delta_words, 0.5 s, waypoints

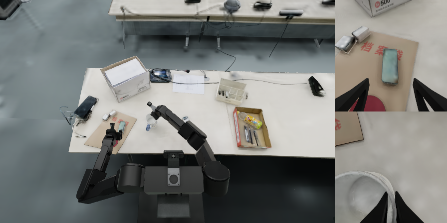R -106 1244 667, -39 88 28, 61 2 79, 10. L -377 1232 527, 7 62 78, 100 0 -9, 64. Camera 1358, 0 87 49, 100 0 0

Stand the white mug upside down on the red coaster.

R right 1 up 14 away 4 tipaway 2 tipleft 1 close 10 L left 1 tipaway 0 open 1
